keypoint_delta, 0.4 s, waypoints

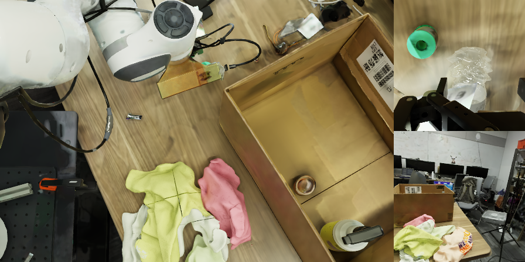R -65 992 434, -7 98 19, -94 0 -34, 84. Camera 1089, 0 97 25, 100 0 0

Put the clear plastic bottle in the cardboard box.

R505543511504501502496501498
